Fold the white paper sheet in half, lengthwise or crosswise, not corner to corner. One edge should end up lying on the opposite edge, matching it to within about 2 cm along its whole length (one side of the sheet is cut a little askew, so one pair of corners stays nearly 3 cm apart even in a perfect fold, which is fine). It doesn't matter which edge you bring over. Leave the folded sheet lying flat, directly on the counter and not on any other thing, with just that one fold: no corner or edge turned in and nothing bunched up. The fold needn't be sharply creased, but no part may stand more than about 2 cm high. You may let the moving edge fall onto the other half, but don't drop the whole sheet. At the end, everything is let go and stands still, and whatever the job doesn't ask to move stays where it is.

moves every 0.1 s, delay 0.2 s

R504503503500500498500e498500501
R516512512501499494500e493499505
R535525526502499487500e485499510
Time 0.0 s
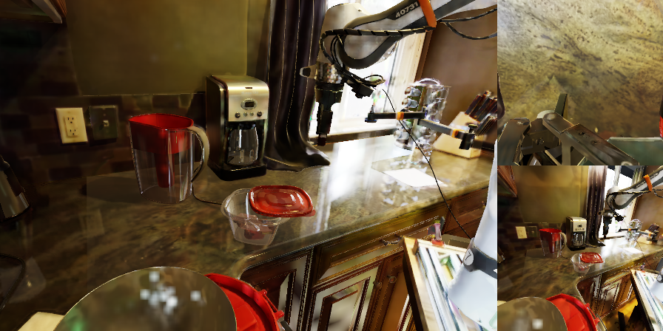C521 R548556448500600509483509402085e637456368

R559538541503498479500e476498516
R582548552503497472500e467499523
R601552558502495466500e460501529
R616552559500493461500e455503534
R585536542499495471500e466504527
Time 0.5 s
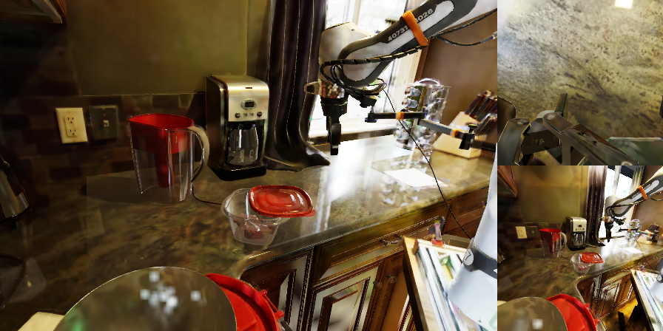C521 R566567459520597513487516402085e631456372

R591531540498494470500e465506530
R600524539496493466500e465509533
R618520541495491461500e463512537
R623517538492491460500e463515541
R615511533491492463500e465517541
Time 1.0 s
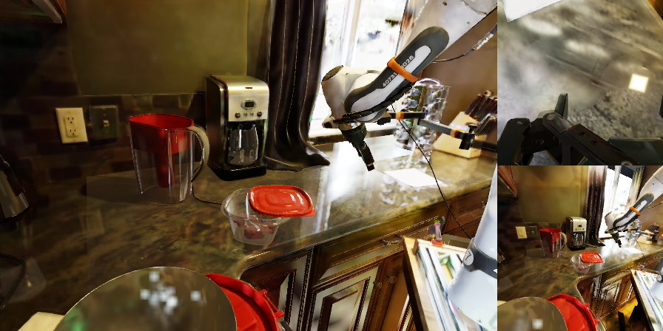C521 R604582474557581515502517402085e619457382

R598504527491493467500e469518537
R575498522492494473500e475516530
R550494518494495481500e482512522
R526493514496497488500e488508513
R511492511498498493500
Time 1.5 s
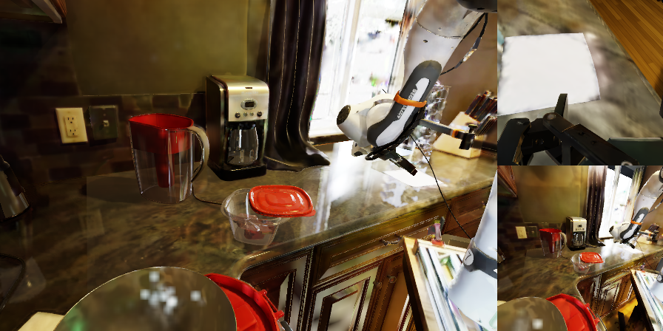C521 R644587482583553515515503401085e610462394

R504492509499499496500
R502492508500499497500
R502492506
R502493506
R501494505
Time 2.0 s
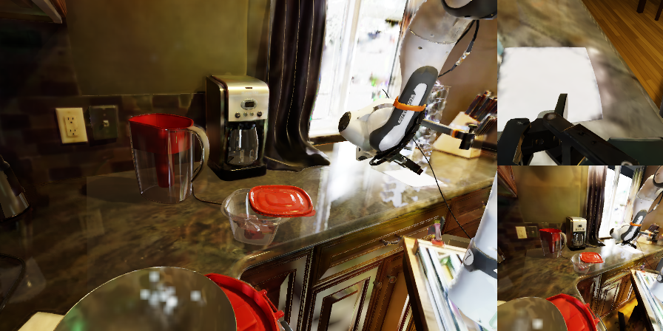C521 R648587484586548515517500401085e607464397

R501497503
R500499502
R500500500
hold
hold
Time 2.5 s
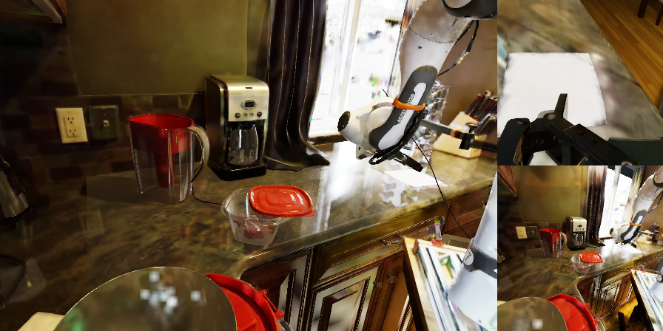C521 R648585485587547515518500402085e607464397

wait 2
R505505500500500500460
R509511501500500500460
R514521502500500501460
R517531503500499501463
R513527503501499502472
R512529503502500502482
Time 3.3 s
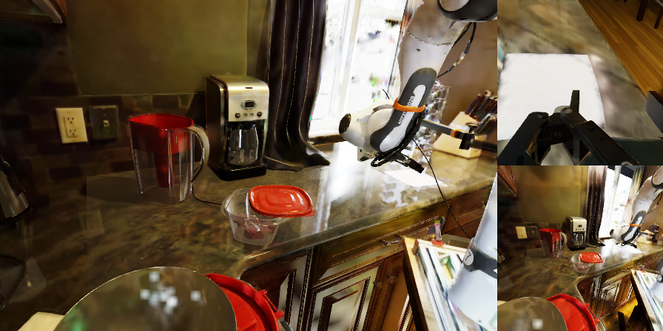C521 R651587485588546515518498402059e606465399

R509528503502500502491
R507527504502500502500
R505521505502500502500
R503519505502500502500
R502517505503500503500
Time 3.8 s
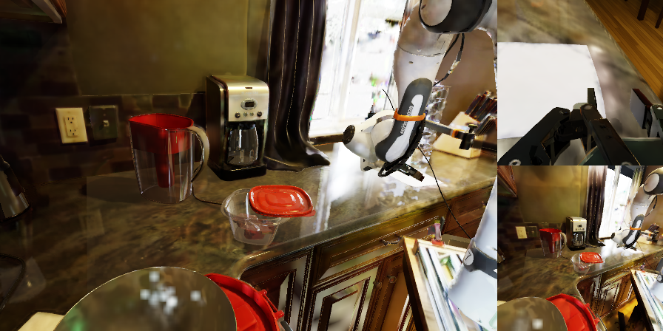C521 R655596485588545515518497402036e603469404

R501517504503500503500
R501516503503500503500
R501516503502500503500
R501516503502500502500
R501516503502500502500
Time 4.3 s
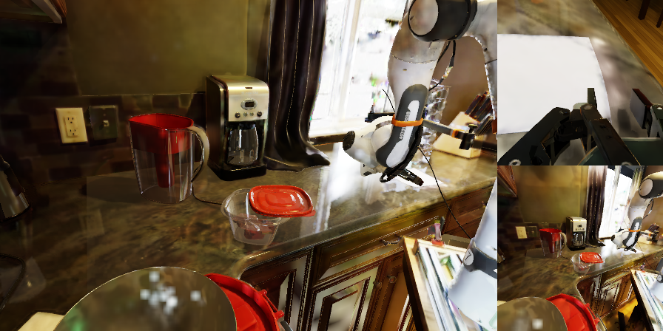C521 R656600485588545515519497402036e600472408

R500513503503500503500
R499510502503500503500
R499507502502500503500
R499506502502500503500
R498506502502500503500
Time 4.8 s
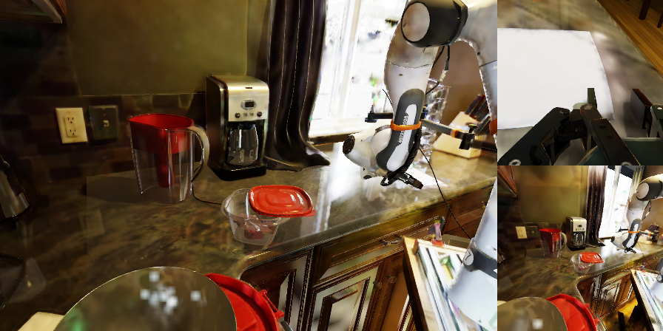C521 R657603486588545516519497402036e598474410

R498506502502500503500
R499506501502500503500
R499505501
R498505500
R498505500
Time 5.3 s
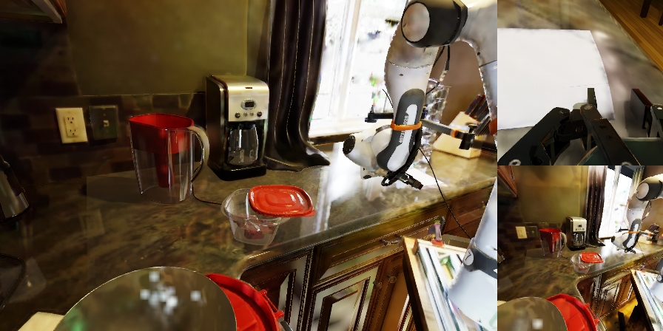C521 R657604486588545516519499402036e598474410

R498504500
R498504500
R498504500
R498504500
R498504500
R498504500
R498504500
R498505500499500502464
R498505500499500502464
R499505499499500502466
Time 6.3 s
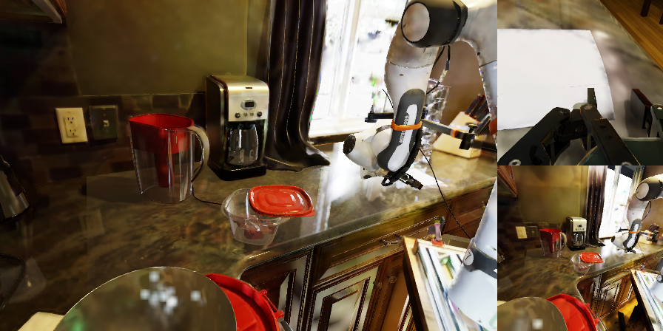C521 R657604486588545516519500402035e598474410

R500505495499500501476
R501506493498500500485
R499506494498500500491
R500501494497500505491
R500496494496500509491
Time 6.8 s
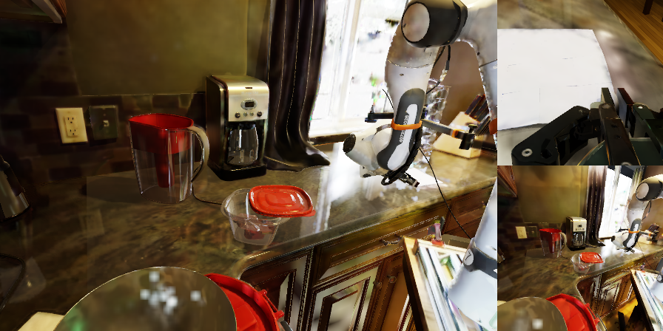C521 R656603488587546517519501402009e599474410

R501493494493500516491
R501489494492501523491
R501486494491501527491
R501483493490501529491
R500482491490501529491
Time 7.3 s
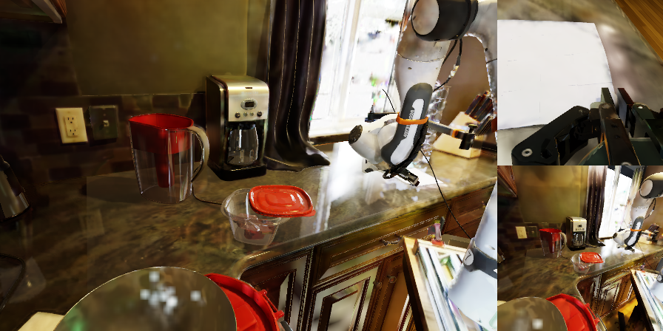C521 R657603488581557515519498402009e604470408

R500480490491501528491
R500480489491501528491
R499480489491501527491
R499481489491501527491
R498482489491501527491
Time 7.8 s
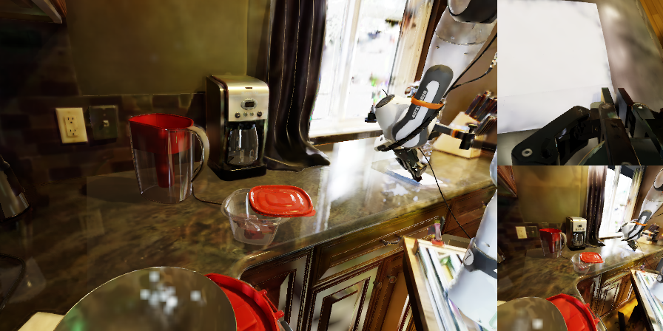C521 R659599489556583506518495402009e618464401

R497483491491501527491
R497484494491500527491
R497484494491500527491
R497485494490500528491
R496485495490499528491
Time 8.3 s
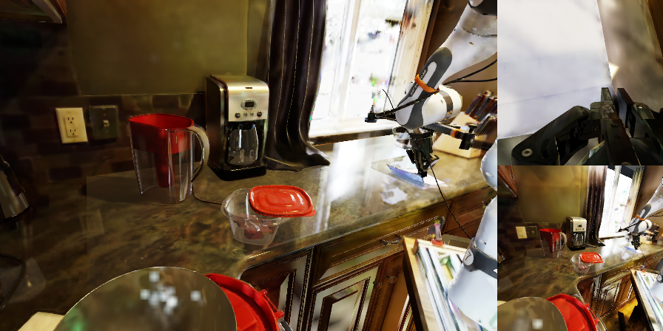C521 R661595488526597498516494401009e624461397

R496486497490499529491
R496489500491499529491
R496491502491498529491
R497493504491498529491
R497493506492497530491
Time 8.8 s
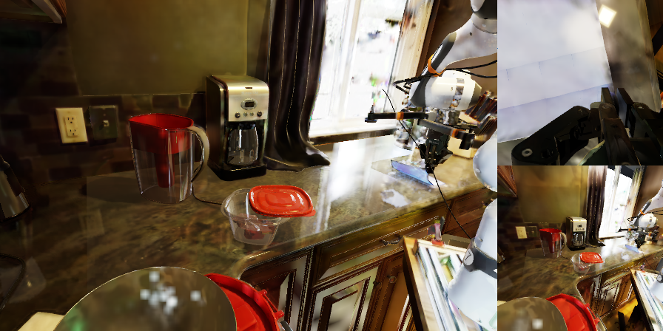C521 R665591487493599490514491401009e628463400

R493494507494497523491
R493494508495496521491
R490494508495496521491
R488492508495496522491
R491492508496497522491
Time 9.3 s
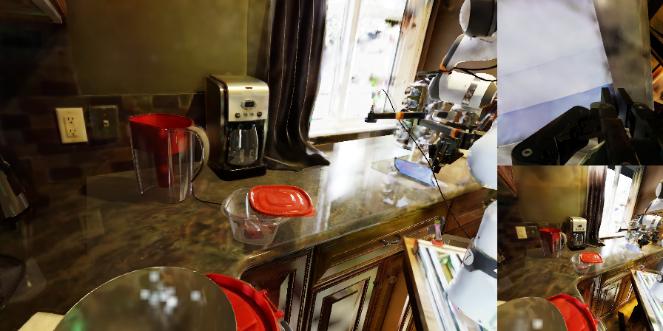C521 R669590487468593484515489402009e633469411

R494491508496497523491
R494491508496496523491
R492491508498496518491
R489491508499496513491
R485489507500496509491
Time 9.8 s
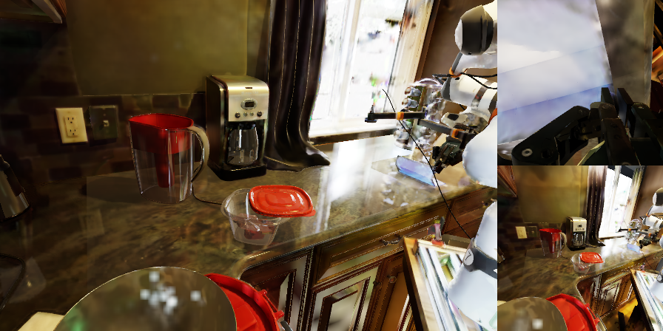C521 R671591488449584480517487402009e639476419

R482487506500496508491
R481485505501496507491
R483485504501496507491
R486487502500497506491
R490492500500498504491
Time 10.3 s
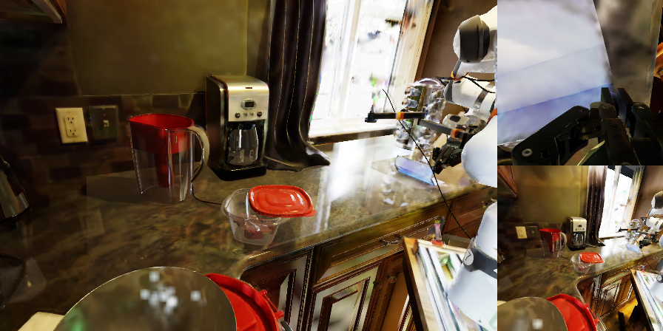C521 R671591489445581479519488403009e642480422

R494496498
R497500498
R499501498
R499501499
hold
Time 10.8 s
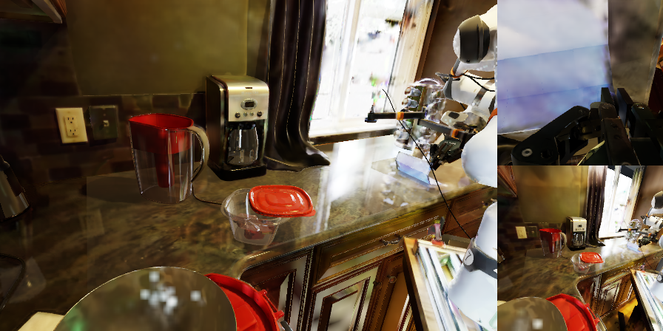C521 R668588490442578478522489403009e642480422

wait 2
R504501500499500503491
R508500501498500506491
R516501504497500511491
R524502508497500515491
R529505511497500518491
R531508513496500519491
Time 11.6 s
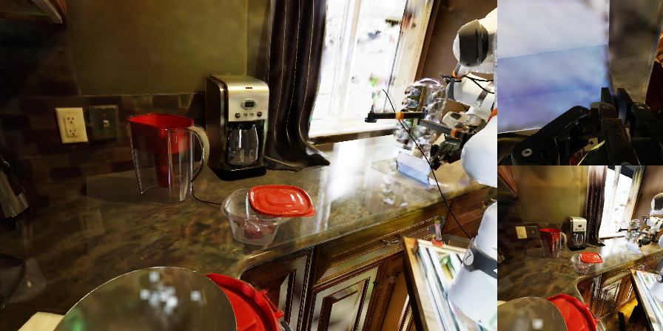C521 R668587489436574477522489403009e644483424

R524508511497499514491
R522510511497498512491e544549511
R518509511498498511491e540547507
R517506511498498510491
R516504508497499506491
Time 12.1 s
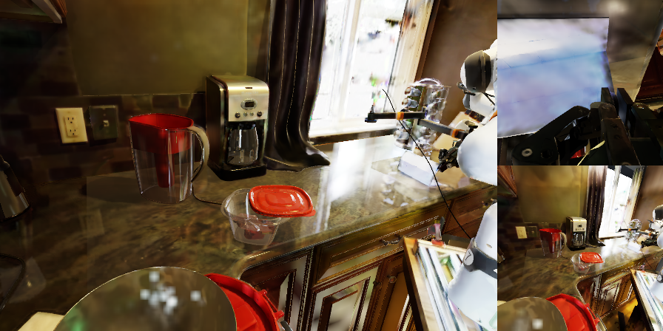C521 R676590491422558476523491403009e658498430

R515504508497500505491
R512504509497500505491
R512504509497500506491
R513505508497501506491
R514506507497501506491
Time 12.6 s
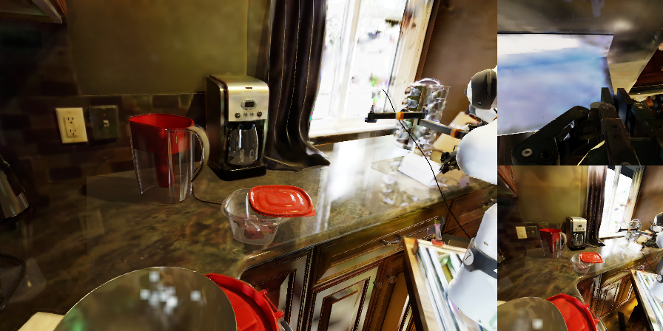C521 R679591492417550473526492404009e667509431

R512505506497501504491
R510503505498501502491
R507501505
R505498505
R504497504
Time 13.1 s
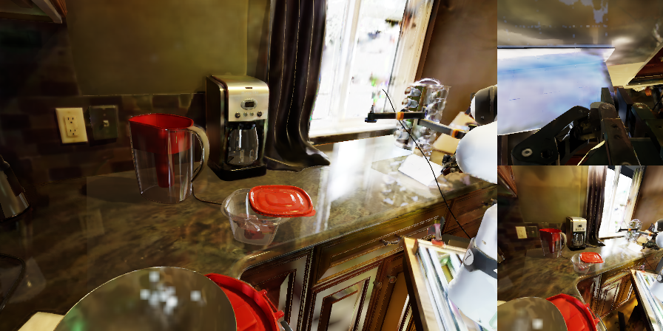C521 R682593493414543473526493404009e673519431

R504497504
R504498502
R503500501
R502501500
hold
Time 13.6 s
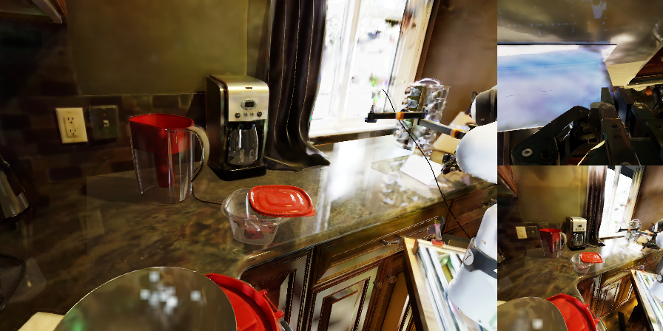C521 R683593494414544473526491404009e673521431

hold
hold
hold
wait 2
R500499500500500500540
R500499500500500500540
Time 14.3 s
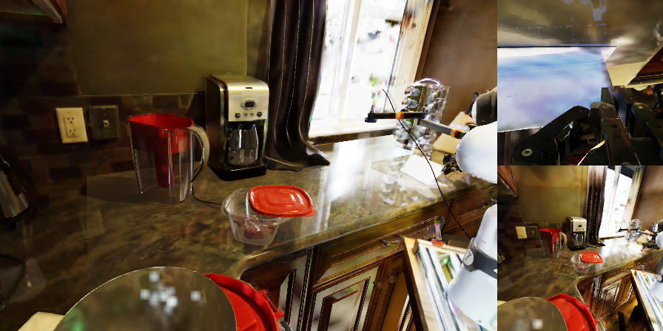C521 R683593494414543473526491404009e674522431

R506499497501500496540
R511500495501500492540
R523496490503500485540
R532493485505499478540
R531482483506499473540
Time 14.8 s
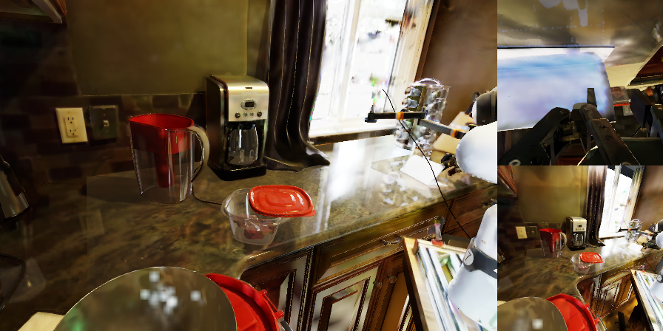C521 R685593494415545473525491404041e673520430

R527471482507499472531
R516461483507498472522e455405477
R507457482507498473513e451406470
R499456483507498473500
R492457484507499474500
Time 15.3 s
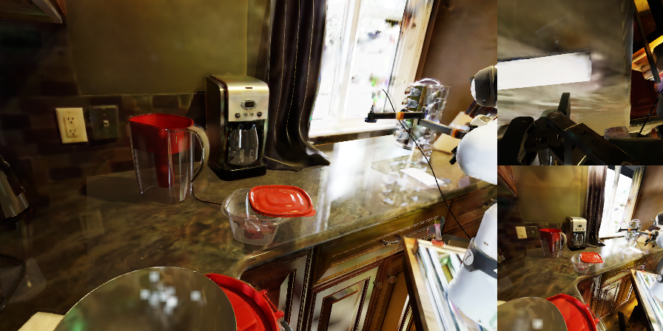C521 R698586493434572477522488403083e665503429

R489472483504499481500
R488485482503500489500
R492499481501500495500
R498507482
R501508484
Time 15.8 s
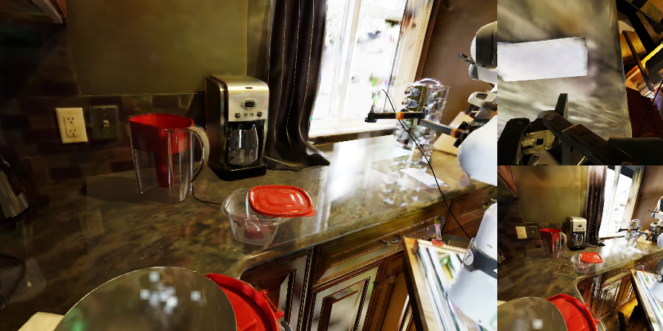C521 R697572493454587481520489403085e653482421

R501506488
R498502490
R496501491
R496501493
R498503495
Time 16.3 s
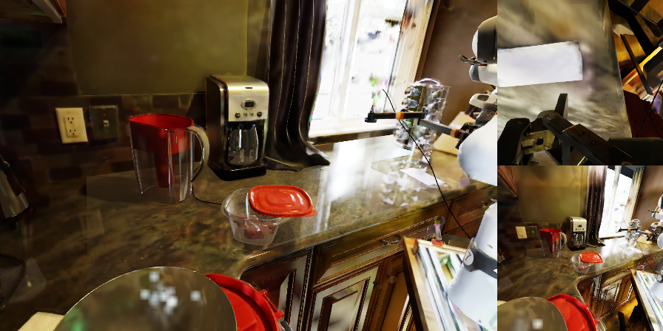C521 R697573491456588481518488402085e651480419

R500503498
R501503500
R502502501
R502501502
R502500502
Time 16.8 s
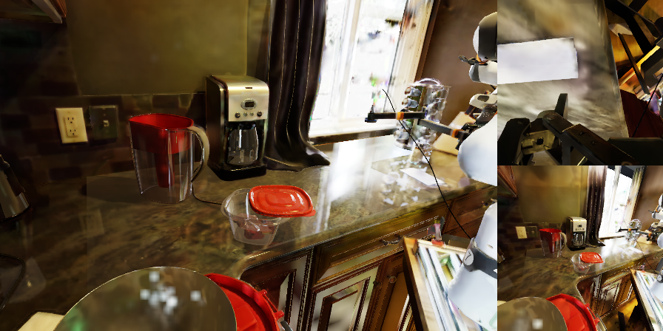C521 R696574489456588481520489403085e650478418

R502500502
R502500502
R502500502
R502500502
R501500502
R501500502
R501500502
R501501502
R501501502
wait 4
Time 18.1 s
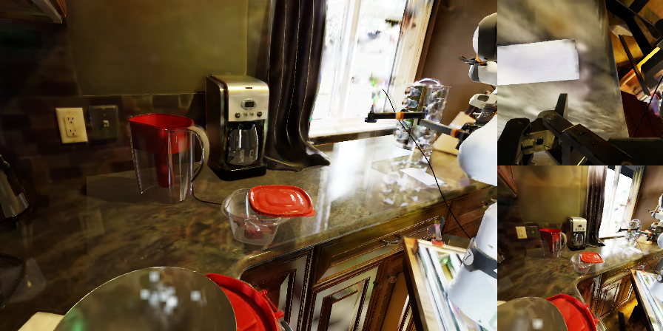C521 R697574489456588481520489403085e650479418

hold
R499498499
R499499499
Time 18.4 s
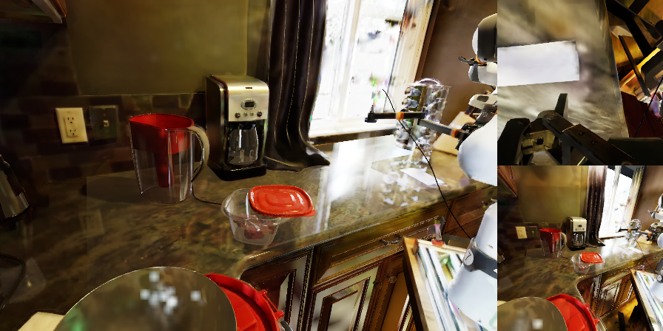C521 R697574490456588481520489403085e650479418

done
